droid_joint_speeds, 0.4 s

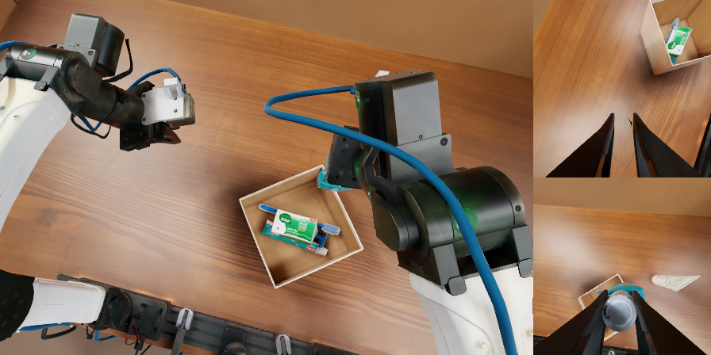R joints 29 89 104 -73 11 18, 338 -107 314, 53 8 -84, 11 -99 -2, 32. L joints 3 95 84 -70 26 71, 336 201 189, 17 -44 -88, -93 -37 1, 24. Camera 145 -21 763, 26 6 -96, 25 -97 0

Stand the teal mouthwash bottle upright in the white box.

[0.43, 0.03, -0.26, -0.01, 0.25, 0.42, 1.00, 0.00, 0.00, 0.00, 0.00, 0.00, 0.00, 0.74]
